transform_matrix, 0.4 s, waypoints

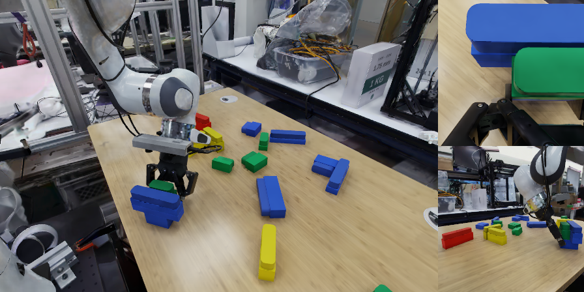R 339 76 23, -44 -32 -84, -62 78 3, 63. Camera 224 -390 507, 43 71 -56, 83 -55 -5
matrix: -0.647 -0.620 -0.445 0.339 -0.530 0.784 -0.322 0.076 0.548 0.028 -0.836 0.023; gripper: 0.063

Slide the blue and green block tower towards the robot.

matrix: -0.667 -0.617 -0.416 0.337 -0.523 0.787 -0.328 0.077 0.530 -0.001 -0.848 0.020; gripper: 0.023
